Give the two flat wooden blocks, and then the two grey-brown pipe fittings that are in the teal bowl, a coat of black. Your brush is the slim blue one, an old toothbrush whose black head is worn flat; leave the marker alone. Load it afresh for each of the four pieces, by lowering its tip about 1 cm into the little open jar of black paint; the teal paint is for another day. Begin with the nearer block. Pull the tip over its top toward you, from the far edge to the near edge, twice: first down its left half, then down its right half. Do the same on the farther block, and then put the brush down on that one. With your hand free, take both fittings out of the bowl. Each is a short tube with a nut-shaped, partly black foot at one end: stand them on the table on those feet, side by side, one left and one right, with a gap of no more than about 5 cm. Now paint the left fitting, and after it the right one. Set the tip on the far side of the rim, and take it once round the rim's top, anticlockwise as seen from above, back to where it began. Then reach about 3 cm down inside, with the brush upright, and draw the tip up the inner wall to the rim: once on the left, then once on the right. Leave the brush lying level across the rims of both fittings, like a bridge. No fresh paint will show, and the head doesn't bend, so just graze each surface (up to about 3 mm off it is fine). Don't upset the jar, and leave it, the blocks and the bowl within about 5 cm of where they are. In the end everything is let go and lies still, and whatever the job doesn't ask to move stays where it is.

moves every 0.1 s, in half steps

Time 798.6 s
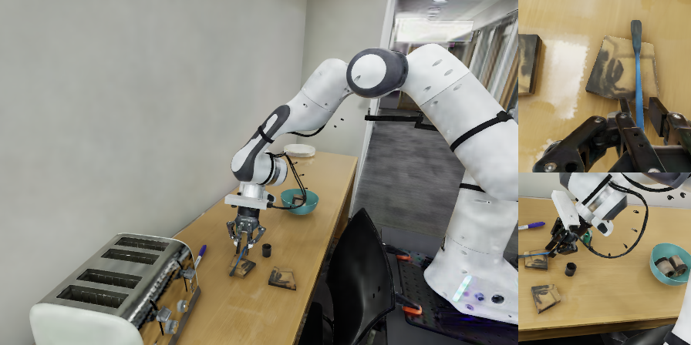C521 R487642434488587453403500525031e568500424

R544456544511500497540
R554458557513496495538
R562464565513494493530
R571468576514494491521
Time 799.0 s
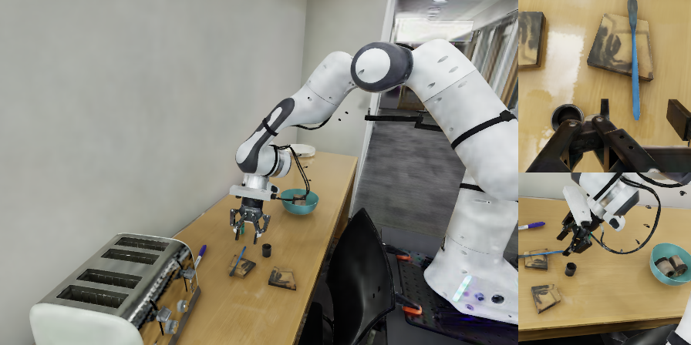C521 R490638444487589457403498525065e570496424

R567472561511494491513
R569472561511494491500
R574472559511494491500
R578470566512494490500
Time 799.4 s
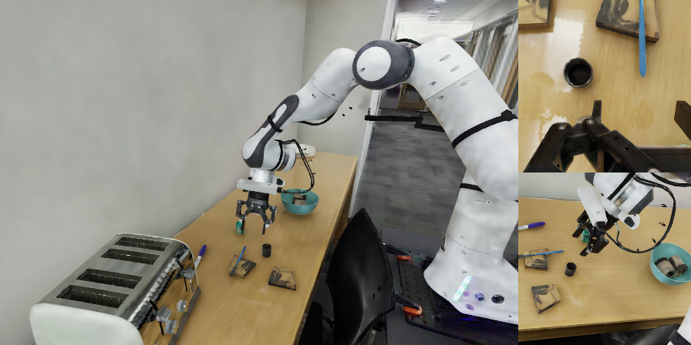C521 R496636455488592463403497525074e573495426

R568470551510494490500
R571470553510494490500
R574470556510494490500
R579468565511492491500
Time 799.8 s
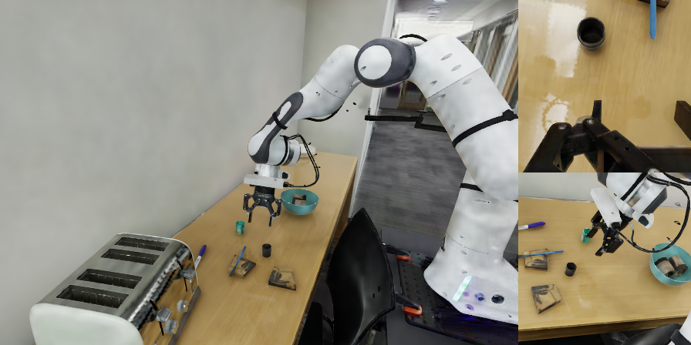C521 R502634465490594468403497524074e575493426

R569472549508494491500
R571470551508494491500
R572470552510494490500
R577470562510494490500
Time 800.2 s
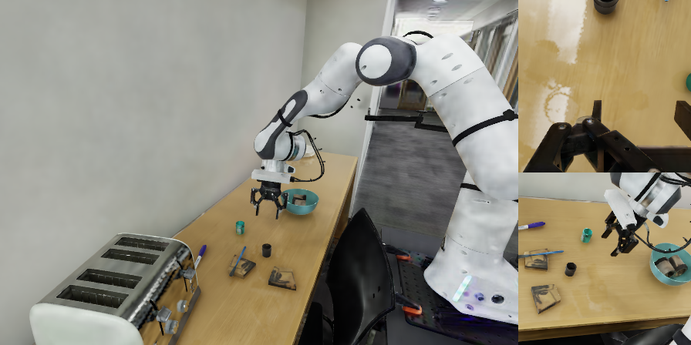C521 R508633475491596473403498523074e577492428

R566472546508494491500
R568470551508494491500
R569470555508494491500
R574470565511494491500
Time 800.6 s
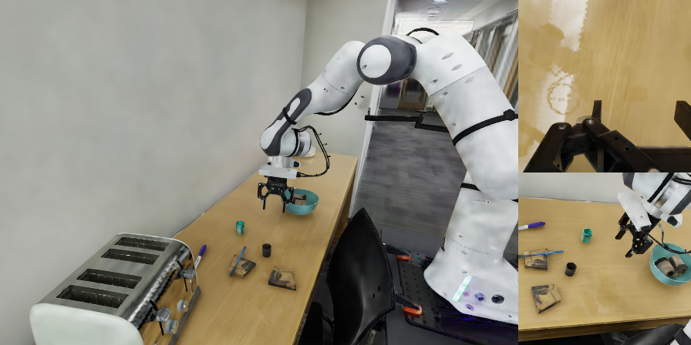C521 R515631485493597477402498521074e579491429

R561472549508494491500
R561472555510496493500
R559472559510494493500
R565470571513494493500
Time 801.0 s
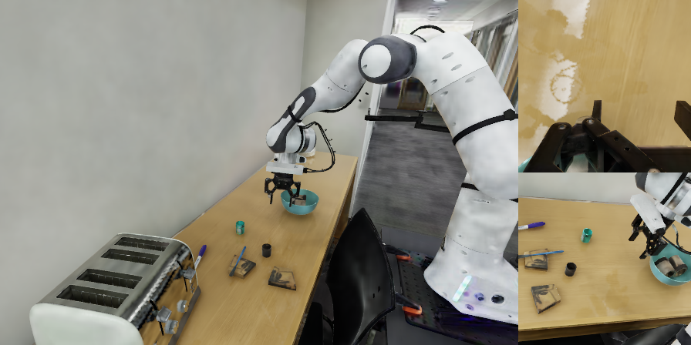C521 R523629494495598482402499520074e581490430

R554472557511496494500
R554472562511496494500
R555474567513496493500
R559472578515494493500
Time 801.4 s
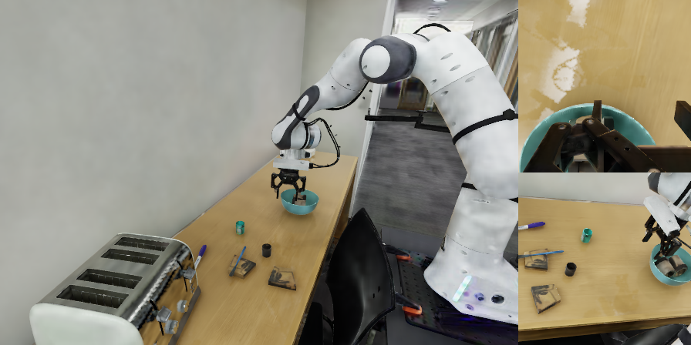C521 R529627503497599486402500520074e582490432

R550476564513494493500
R550478567513494493500
R553478569514494494500
R556480578514496494500
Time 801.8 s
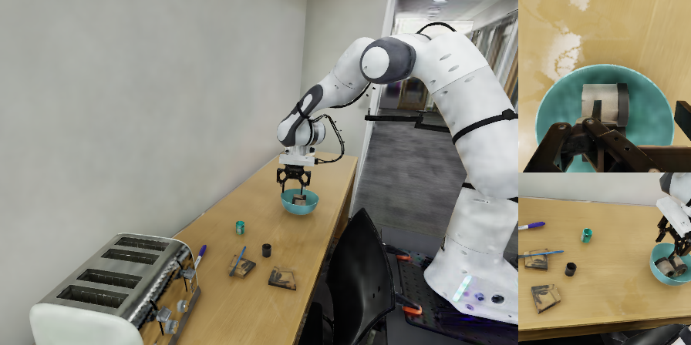C521 R536625513498600491402500518074e584490433

R548484565511496494500
R545488563511496494500
R538492556511496494500
R534496551513496493500
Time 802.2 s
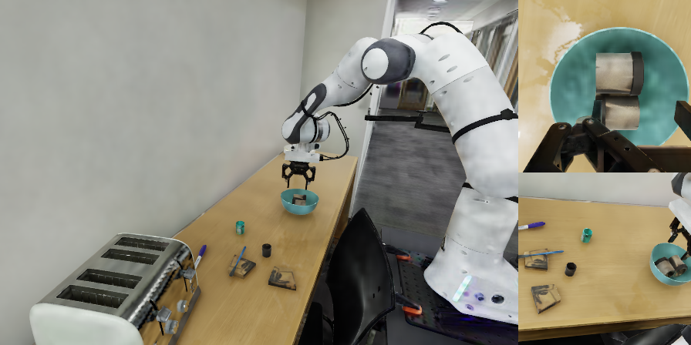C521 R541623521498600495402499518074e586490435

R531498546510496493500
R528498540510496493500
R522504532507496493500
R518508525506496494500
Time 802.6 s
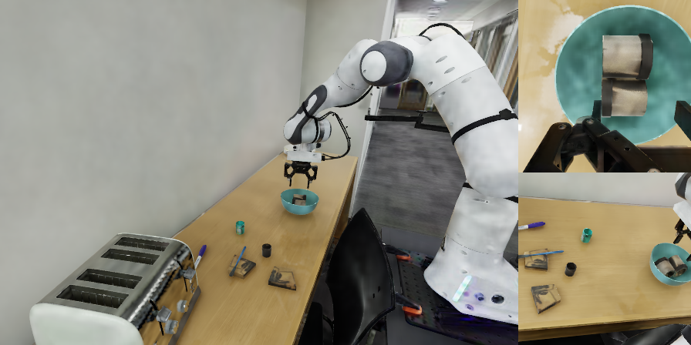C521 R544623525499600498402500518074e586491436

R515514519506496494500
R513516518504496496500
R512518517504496496500
R510514515504496496500
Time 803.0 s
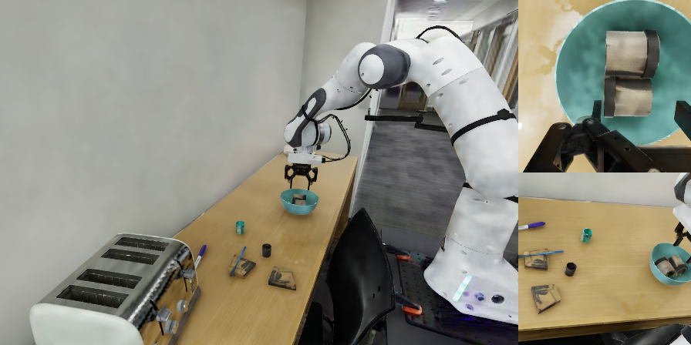C521 R545626526500600498401500517074e585493437

R509506514504498496500
R507500513
R506496511
R506494511
R506494511
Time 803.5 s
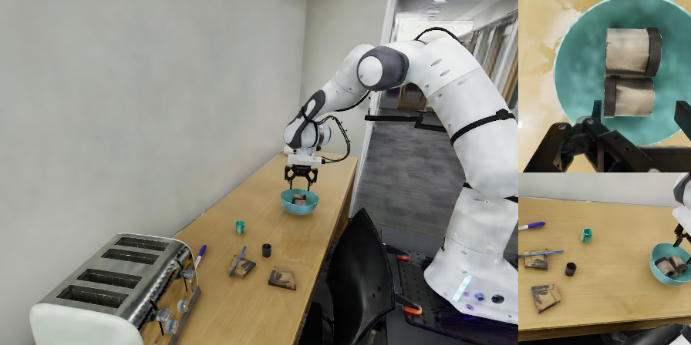C521 R545627526500600499401501517074e585494438

R507496510
R507498507
R506500503
R504500501
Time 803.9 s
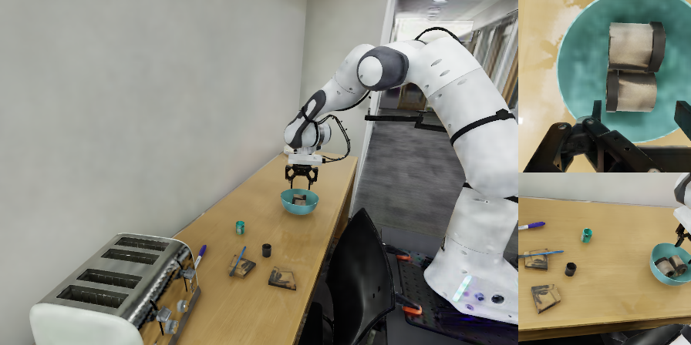C521 R546627527502600500401502516074e585494438

hold
hold
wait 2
R493528510500502503500
R485554522500504506500
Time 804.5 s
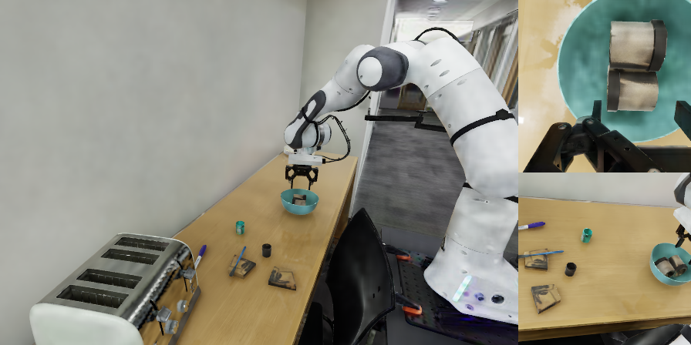C521 R546627528502600500401502516074e585495438

R482568527500504506500
R483566517499504507500
R485554505499504507500
R484546499497502509500
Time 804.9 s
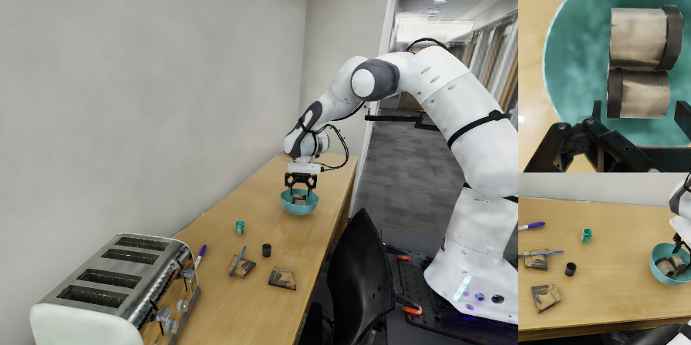C521 R546637530502600502401502517074e583501442

R484540499497502509500
R490524493497502509500
R498510487496502507500
R498500487496502507460
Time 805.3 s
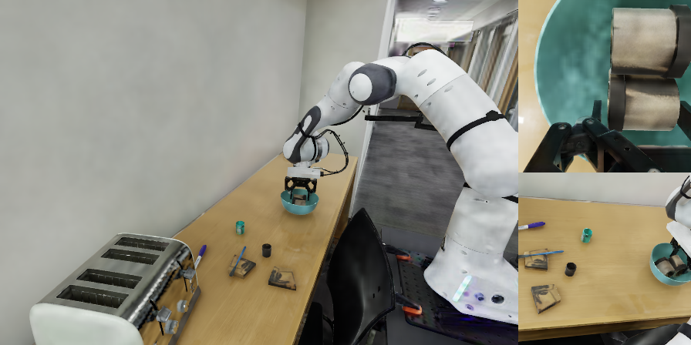C521 R546641530502600502402502517072e582503443

R495496487496502507460
R494494489497502509460
R493494487497502509460
R494494486496500507460
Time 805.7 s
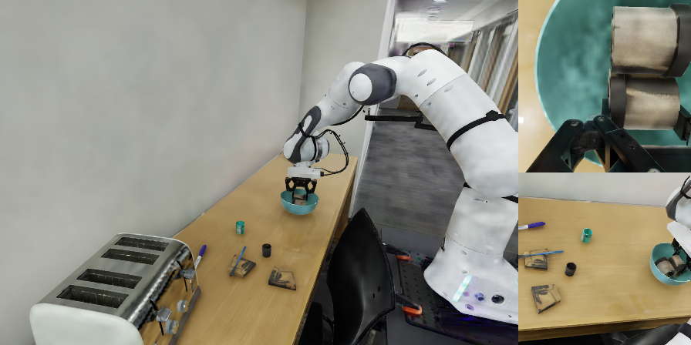C521 R546641530502600502402502518059e582503443

R494496486496500507460
R495496485497500506460
R497496486
R500494489
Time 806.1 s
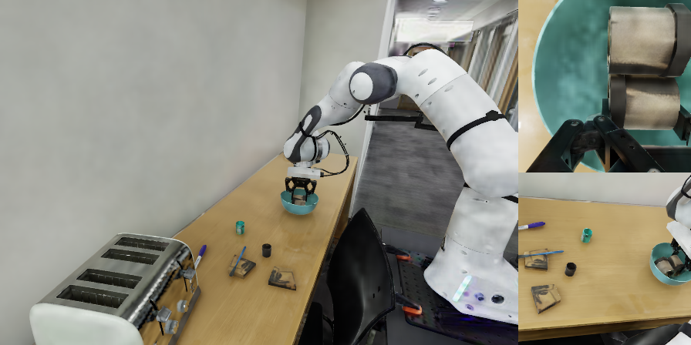C521 R546641529500600501402499519059e583503443

R501494493
R501492499
R511466494
R520440491
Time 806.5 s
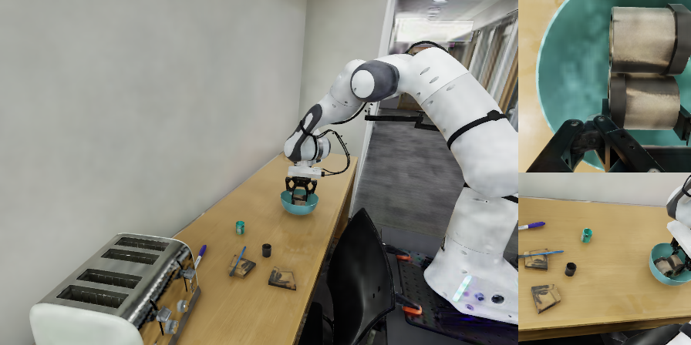C521 R546639528499600501402499518059e584501442

R514418494
R506406500
R503388497494500497490
R504376493489498495490
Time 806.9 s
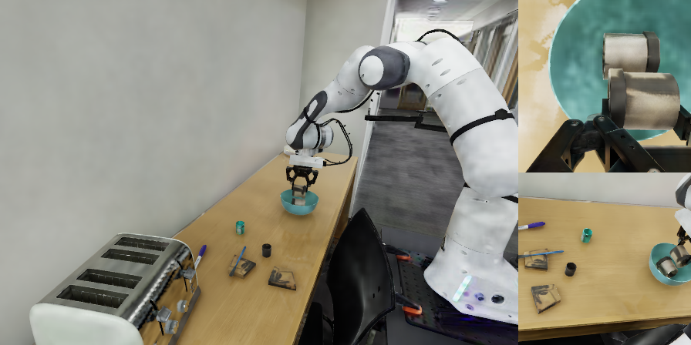C521 R545626528495600501402495518059e587493439

R505404463487498493490
R505434436487498493490
R505468416488498492490
R506498401487500490490
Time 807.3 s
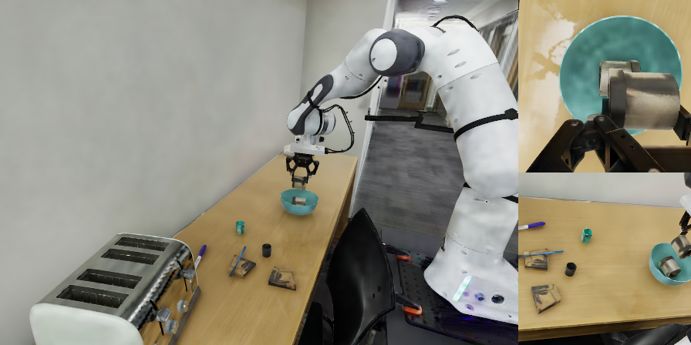C521 R543615521494600495402495517059e590485433

R504514397488500492490
R503520395488502492490
R502514422493506493490
R498512426496508496490
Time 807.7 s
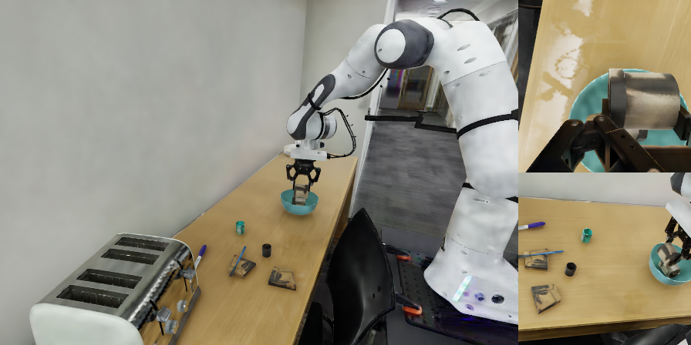C521 R543618506497599489401498514059e590482429

R495512427497508497490
R494514417496508499490
R494510434497508497490
R494512431497508497490
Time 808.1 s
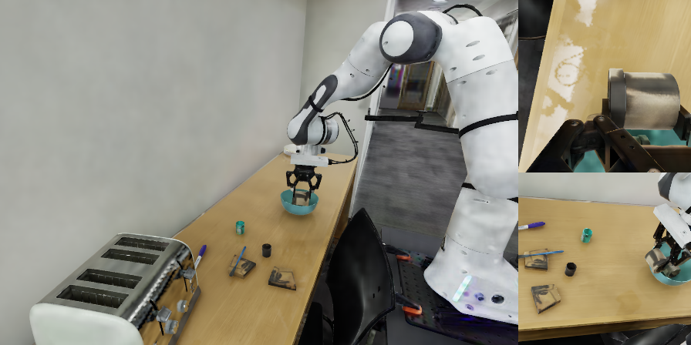C521 R542621494497599486401499514059e591479426

R491512428496508499490
R489516418496508499490
R493512435497508497490
R491512434497508497490
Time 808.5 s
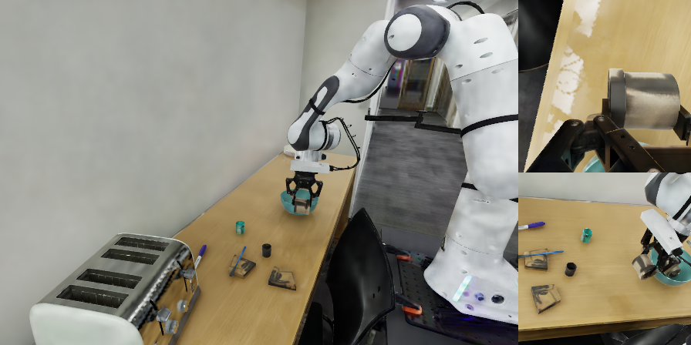C521 R541624482497598482401499514059e591477423

R491512431496510499490
R490514421496510499490
R491512439497508497490
R490512435497508497490
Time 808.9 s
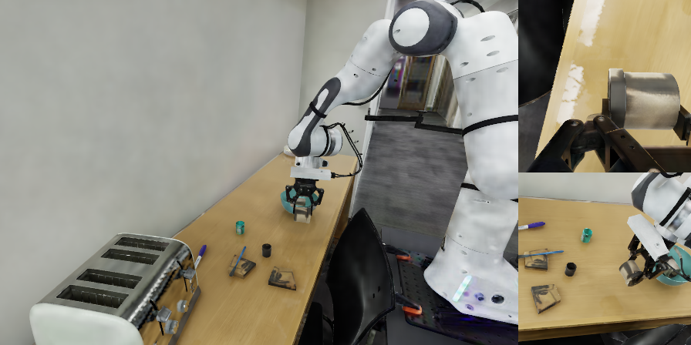C521 R540626471496598479401499514059e591476420

R487514432497508497490
R485518423496510499490
R489514439497508497490
R487522441497508497490
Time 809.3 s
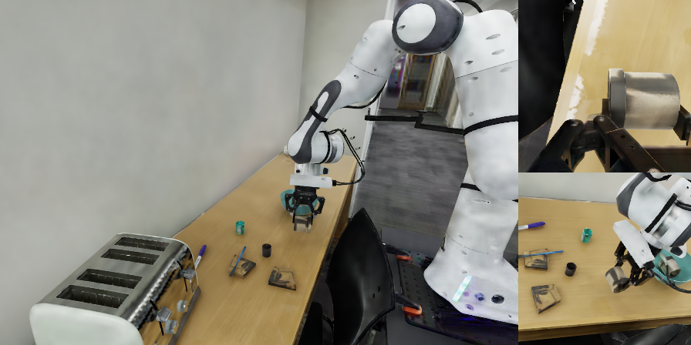C521 R539629459496597476401500514059e590475418

R486530442496508499490
R485528452496510499490
R484544474499508499490
R483554498501506499490
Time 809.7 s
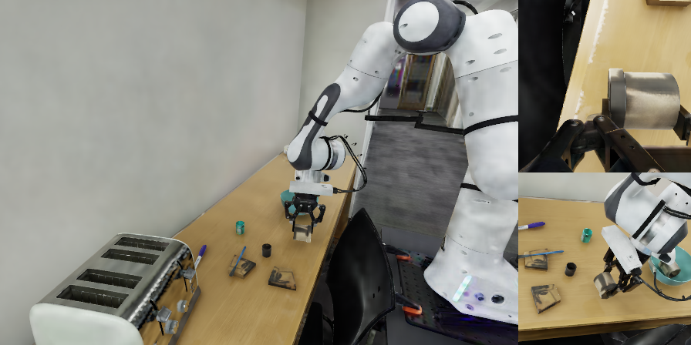C521 R538632451495596474401499515059e589475417

R482562513503506497490
R485560519
R479548519
R474536519
